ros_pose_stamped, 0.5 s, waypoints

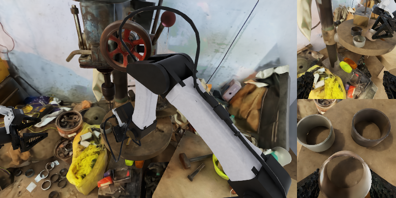R 412 37 33, 60 32 -74, 49 -87 2, 61. L 361 335 131, 55 -78 -31, -82 -58 1, 94. Camera -80 -4 623, 77 -12 -63, -11 -99 6
right_pose: {position: {x: 0.4115, y: 0.0373, z: 0.0332}, orientation: {x: -0.902, y: -0.237, z: -0.352, w: 0.084}}
right_gripper: {position: 0.0608}
left_pose: {position: {x: 0.3613, y: 0.3352, z: 0.1315}, orientation: {x: 0.721, y: -0.368, z: 0.519, w: 0.275}}
left_gripper: {position: 0.0940}

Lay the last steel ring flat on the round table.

right_pose: {position: {x: 0.4181, y: 0.0389, z: 0.0364}, orientation: {x: -0.896, y: -0.243, z: -0.360, w: 0.094}}
right_gripper: {position: 0.0426}
left_pose: {position: {x: 0.3611, y: 0.3352, z: 0.1312}, orientation: {x: 0.721, y: -0.369, z: 0.518, w: 0.276}}
